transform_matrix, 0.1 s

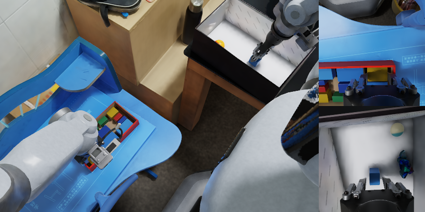R 193 -480 36, 17 -3 -98, 21 98 1, 40. L 438 107 -16, 11 -2 -99, 11 99 -1, 46. Camera 126 184 912, 24 -33 -91, -81 -58 0
right matrix: -0.963 0.208 0.170 0.193 0.206 0.978 -0.030 -0.480 -0.173 0.006 -0.985 0.036; gripper: 0.040
left matrix: -0.987 0.113 0.112 0.438 0.112 0.994 -0.022 0.107 -0.114 -0.009 -0.993 -0.016; gripper: 0.046

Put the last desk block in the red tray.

right matrix: -0.963 0.209 0.171 0.193 0.207 0.978 -0.032 -0.480 -0.174 0.005 -0.985 0.034; gripper: 0.017
left matrix: -0.987 0.113 0.113 0.439 0.111 0.994 -0.022 0.107 -0.115 -0.009 -0.993 -0.017; gripper: 0.061
